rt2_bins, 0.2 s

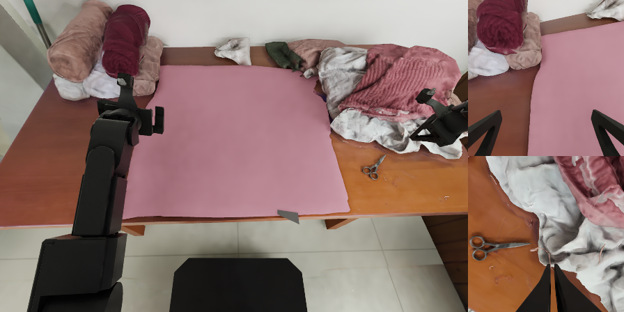R 566 -493 88, 25 16 -96, 62 -78 3, 4. L 611 278 143, 86 10 -51, 0 -98 -18, 99. Base. Camera 219 26 567, 51 0 -86, 0 -100 1

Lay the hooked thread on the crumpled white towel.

0 137 122 126 132 127 117 255 128 128 128 128 128 128 2 128 128 128
